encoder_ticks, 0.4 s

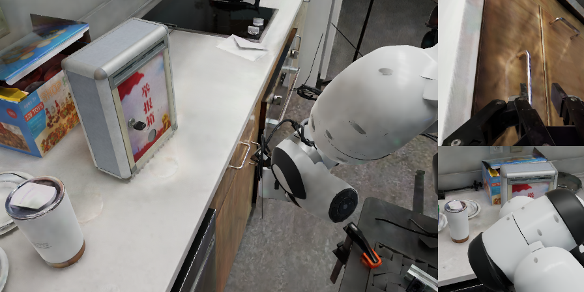R joints 46 48 -43 -125 -146 150 81, 603 -91 116, 75 -45 -49, -61 -19 -77, 32. Camera 290 518 808, 43 -59 -68, -81 -59 0
2569,2591,1562,624,391,3759,2971,32

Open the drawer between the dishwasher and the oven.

2482,2689,1597,772,395,3803,2972,32
